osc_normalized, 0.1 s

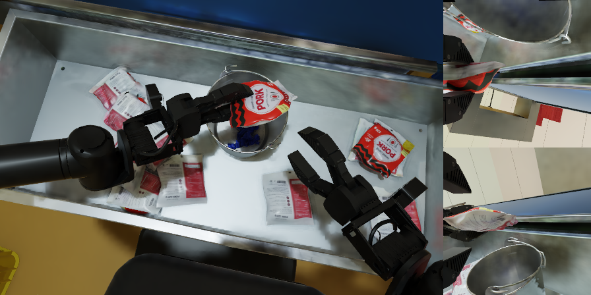R 351 -116 373, 69 67 -26, -34 0 -94, 78. L 442 4 332, 54 -81 -22, 35 -2 94, 35. Camera 159 3 991, 24 5 -97, 19 -98 0

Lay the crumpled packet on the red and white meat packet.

[0.000, 0.000, 0.000, 0.000, 0.000, 0.000, -0.45, 0.003, 0.000, -0.001, 0.000, 0.000, 0.000, 0.57]
